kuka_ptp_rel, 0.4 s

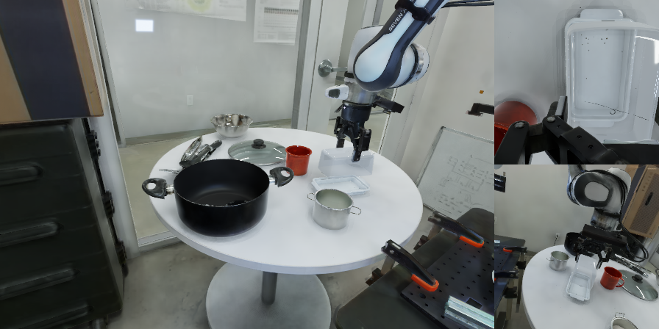R joints -43 15 29 -141 -16 154 -68, 467 -100 119, -1 -1 -100, -93 37 0, 78. Camera 39 552 446, 74 -50 -45, -56 -83 2

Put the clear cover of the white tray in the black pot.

PTP_REL {A1 0.03, A2 0.05, A3 -0.06, A4 0.01, A5 -0.02, A6 0.06, A7 -0.04}
GRIP(67.1)
